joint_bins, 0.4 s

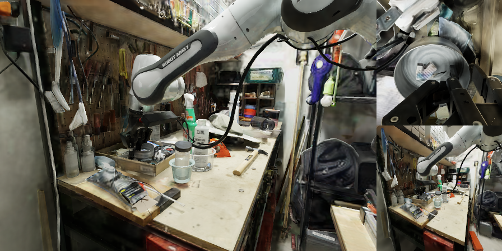R joints -5 43 6 -79 -7 138 7, 795 -3 58, 24 -1 -97, 6 100 1, 26. Camera 294 492 291, 48 -86 -19, -87 -48 0

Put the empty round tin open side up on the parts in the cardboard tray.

128 120 129 128 129 120 127 76
